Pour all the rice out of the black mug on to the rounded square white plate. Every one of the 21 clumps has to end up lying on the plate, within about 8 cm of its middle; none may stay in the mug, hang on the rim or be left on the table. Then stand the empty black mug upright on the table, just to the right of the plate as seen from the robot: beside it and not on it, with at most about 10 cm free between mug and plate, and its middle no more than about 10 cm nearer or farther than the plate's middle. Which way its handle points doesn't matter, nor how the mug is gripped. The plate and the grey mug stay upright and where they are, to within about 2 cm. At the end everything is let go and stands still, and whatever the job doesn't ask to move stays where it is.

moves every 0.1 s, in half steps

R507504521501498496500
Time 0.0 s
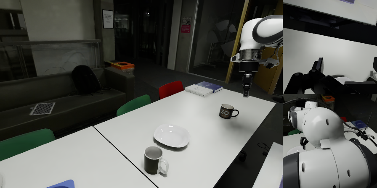C523 R625573421499595470445474421087e697486348

R513508542501496494500
R526518584503490487500
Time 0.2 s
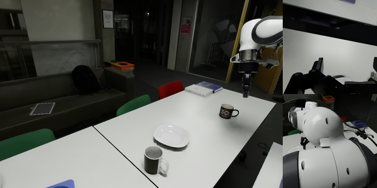C523 R625574422500595470445475420087e696485349

R536526621505486483500
R545536656503484477500
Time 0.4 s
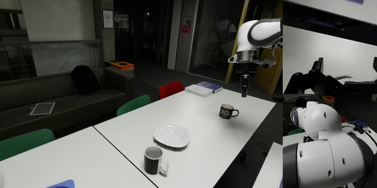C523 R628576430505596472446479418087e692484353

R547546676502482473500
R550554688500480471500
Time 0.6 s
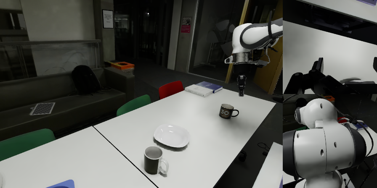C523 R632579441511596474448483416087e686482361

R549562692500478469500
R548568690500478469500
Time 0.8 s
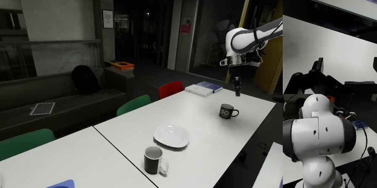C523 R636584454519595475451487414087e677482370

R548572690500480469500
R548576686498480470500
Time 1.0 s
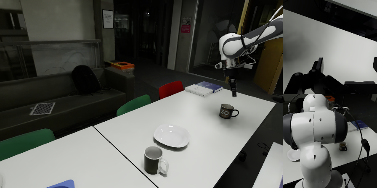C523 R640590466526593476454490412087e669484380

R550578686498480470500
R549582684498480470500
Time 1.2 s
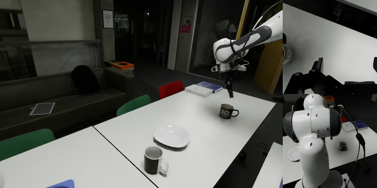C523 R643596478534591477457493410087e662487390

R547586684498480470500
R547590682498480470500
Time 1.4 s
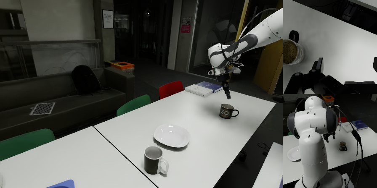C523 R647602490541589479461496408087e655493400

R546594680498482470500
R541590665497484474500
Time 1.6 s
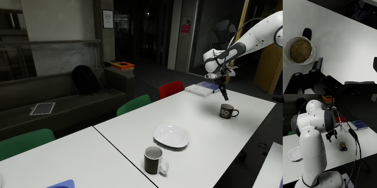C523 R650610501547586480464498407087e649501409

R538582651497484476500
R530562622498486480500
